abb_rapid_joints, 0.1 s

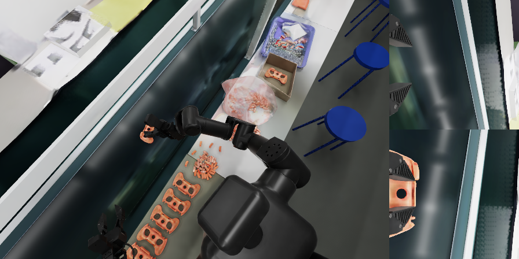R joints -30 -21 28 -104 -57 63 -31, 589 -71 72, 68 25 -68, 35 -94 0, 43. L joints 47 51 35 -137 60 36 6, 412 330 104, 79 -20 -58, -25 -97 0, 59. Camera 164 23 1018, 22 -26 -94, -75 -66 0
T_ROB_R: MoveAbsJ [-30.0,-21.4,27.7,-103.8,-56.8,63.3,-31.5], vmax, fine, tool0;
T_ROB_R: g_MoveTo 42.5;
T_ROB_L: MoveAbsJ [47.0,50.7,34.7,-137.2,60.1,36.5,5.8], vmax, fine, tool0;
T_ROB_L: g_MoveTo 58.8;

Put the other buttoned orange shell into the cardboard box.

T_ROB_R: MoveAbsJ [-27.3,-22.1,24.6,-107.2,-59.1,64.6,-35.2], vmax, fine, tool0;
T_ROB_R: g_MoveTo 27.7;
T_ROB_L: g_MoveTo 59.7;
